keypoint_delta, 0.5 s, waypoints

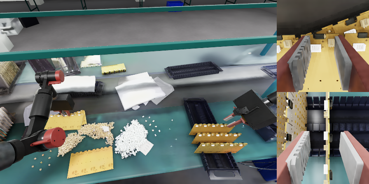R 421 537 338, -50 86 0, 0 0 100, 28. L -439 652 470, -3 100 6, 100 3 6, 22. Base. Head 0 45. Camera 685, 0 70 71, 100 0 0

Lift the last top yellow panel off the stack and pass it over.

R501493500500501500500501500 L500500500478499499522501501 B500500500 E500499
